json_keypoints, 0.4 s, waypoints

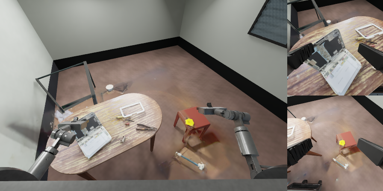R 698 -493 332, 71 3 -70, 2 -100 -2, 96. L 621 523 279, 72 -1 -69, -1 -100 0, 96. Base. Camera 60 0 1162, 69 1 -72, 0 -100 -1
{"right": {"points": [612.4, -496.7, 416.4, 696.4, -435.2, 333.1, 698.7, -551.2, 330.7]}, "left": {"points": [534.7, 523.9, 361.6, 620.9, 464.9, 278.8, 621.9, 580.6, 278.4]}, "base": [0.0, 0.0, 0.000]}

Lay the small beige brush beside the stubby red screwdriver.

{"base": [17.5, 8.5, -0.034]}
